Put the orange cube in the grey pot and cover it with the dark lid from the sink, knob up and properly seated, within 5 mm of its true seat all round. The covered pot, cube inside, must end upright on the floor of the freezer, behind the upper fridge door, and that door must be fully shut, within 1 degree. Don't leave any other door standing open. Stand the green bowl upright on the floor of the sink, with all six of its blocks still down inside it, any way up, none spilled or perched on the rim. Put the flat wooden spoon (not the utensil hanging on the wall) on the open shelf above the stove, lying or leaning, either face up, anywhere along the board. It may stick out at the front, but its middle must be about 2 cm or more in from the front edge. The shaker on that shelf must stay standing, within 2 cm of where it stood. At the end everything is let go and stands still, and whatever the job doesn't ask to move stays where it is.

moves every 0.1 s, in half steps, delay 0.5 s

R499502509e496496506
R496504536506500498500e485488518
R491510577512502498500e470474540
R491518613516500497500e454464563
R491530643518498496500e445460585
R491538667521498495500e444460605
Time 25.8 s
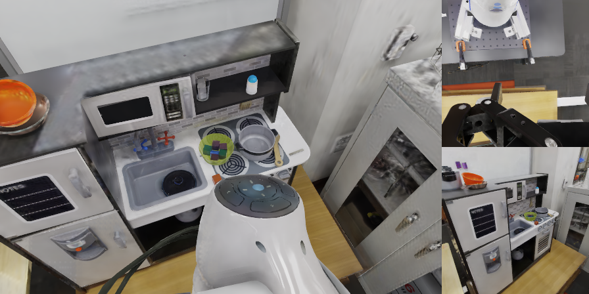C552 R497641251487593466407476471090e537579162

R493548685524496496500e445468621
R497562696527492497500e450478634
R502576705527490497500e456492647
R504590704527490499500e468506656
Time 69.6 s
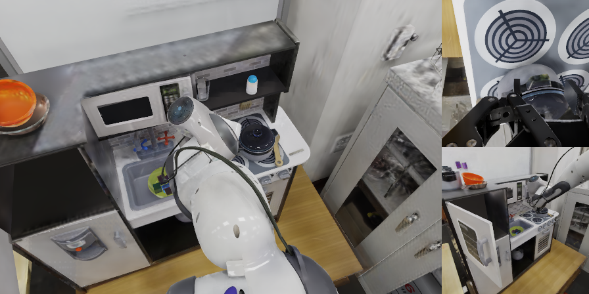C552 R510703403535586537456480588056e509611267

hold
hold
hold
R502498499500500500460
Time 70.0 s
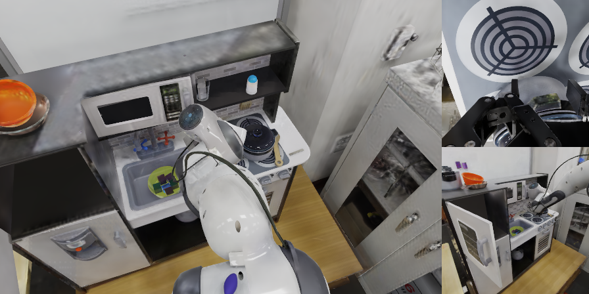C552 R513712407536586537457480588056e510620272

R502498499500500500460
R500498500500500500460
R499498498500500500460
R499498498500500500466
R499498498500500500466
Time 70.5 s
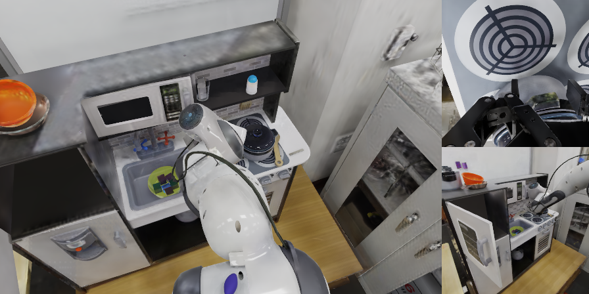C552 R513712407536586537457480588053e510620272

R501484496500500500466
R504468492
R505460490
R505466490
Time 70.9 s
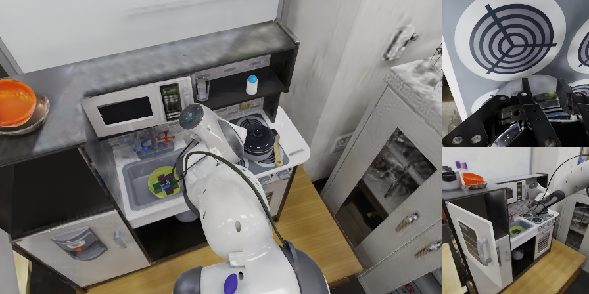C552 R514711407536586537457480588034e510619272

R502488495
hold
hold
hold
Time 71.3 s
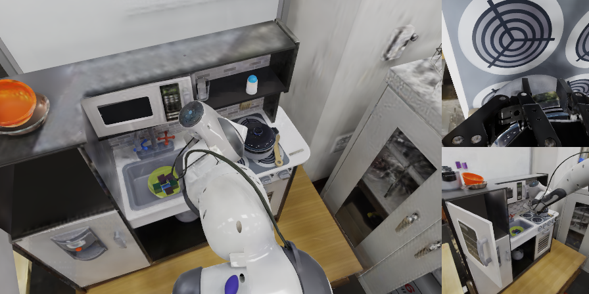C552 R514706406536586537457480588034e510617270

hold
hold
hold
hold
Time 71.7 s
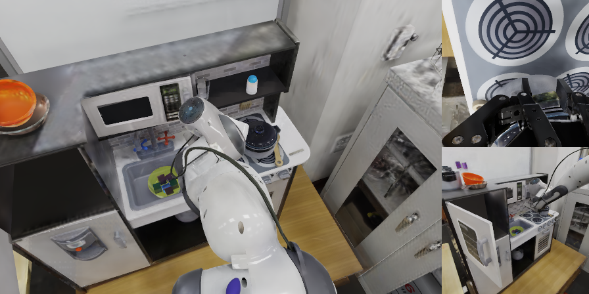C552 R514705405536586537457480588034e510613269

hold
R488496479500494500490
R477492459500488500490
R461486425500480500490
R455484408500476500490
R449486393500474500490
R448484389500472500490
R444480390502472499490
R444480390503474501490
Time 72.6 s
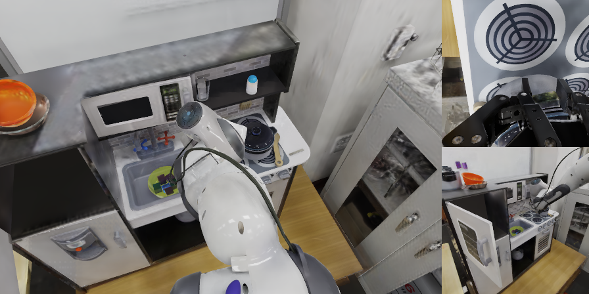C552 R510703399533586540450480584034e510606264

R442484391501476502490
R439484392500476500490
R433480394500476500490
R431480395500478500490
